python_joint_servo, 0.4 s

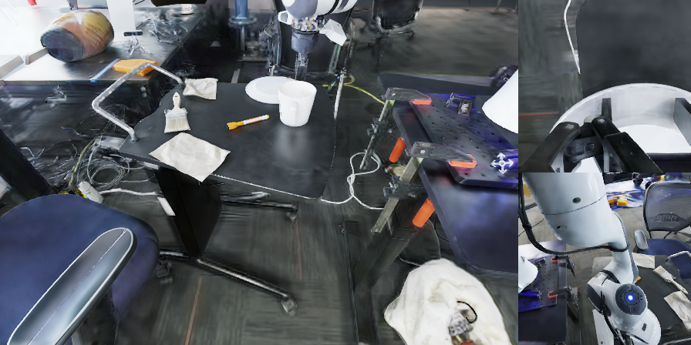R joints -28 41 -6 -127 25 169 -58, 414 -313 16, 3 -1 -100, -1 100 -1, 56. Camera 438 463 377, 10 -71 -70, -99 -13 -1
arm.servo_j([-0.490, 0.707, -0.098, -2.223, 0.441, 2.943, -1.018])
arm.gripper.move(0.056)

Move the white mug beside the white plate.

arm.servo_j([-0.399, 0.782, -0.152, -2.094, 0.422, 2.851, -0.921])
arm.gripper.move(0.055)
